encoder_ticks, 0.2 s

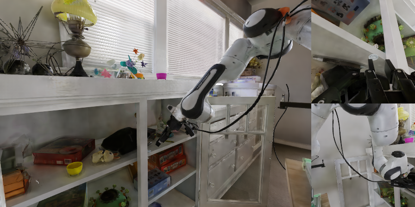R joints -51 52 38 -122 -16 189 -45, 659 -61 -333, 53 28 -80, -50 87 -3, 23. Camera 193 559 -35, 61 -78 -11, -79 -61 -1
1470,2645,2478,665,1870,4198,1535,23

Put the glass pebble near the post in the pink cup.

1427,2696,2525,698,1843,4176,1505,24
